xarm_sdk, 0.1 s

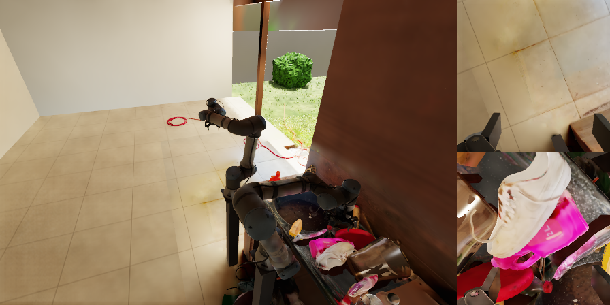R 339 -406 260, 11 5 -99, -69 72 -4, 87. L -7 815 342, 9 25 -96, 93 -37 -1, 88. Camera -475 -993 1208, 28 81 -51, 95 -32 0
right.set_servo_cartesian([338.8, -405.5, 259.6, -177.9, 6.4, -136.0])
right.set_gripper_position(847)
left.set_servo_cartesian([-7.5, 814.5, 342.3, -179.4, -15.6, 68.1])
left.set_gripper_position(850)

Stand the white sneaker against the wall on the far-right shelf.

right.set_servo_cartesian([309.1, -475.6, 246.0, -182.7, 7.5, -158.4])
right.set_gripper_position(850)
left.set_servo_cartesian([-7.6, 814.7, 342.5, -179.3, -15.5, 68.2])
